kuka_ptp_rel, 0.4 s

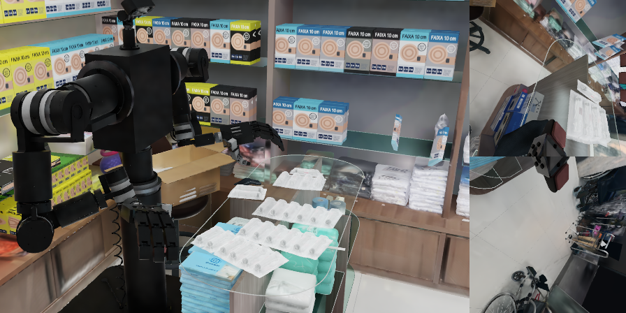R joints 96 -76 -131 -110 -91 87 62, 357 -491 108, 94 -3 -35, -2 -100 3, 117, tips -37 84 167, 68 210 227, 66 238 202, 64 257 170. L joints 86 77 137 118 82 -76 127, 345 390 99, 81 -29 -51, -34 -94 0, 117, tips -34 -91 164, 55 -219 212, 49 -245 186, 46 -262 153. Camera 995 -1610 873, -32 88 -34, 94 35 0

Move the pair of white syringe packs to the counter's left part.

L: PTP_REL {A1 1.29, A2 -0.12, A3 -1.51, A4 5.57, A5 -18.43, A6 15.71, A7 14.98}
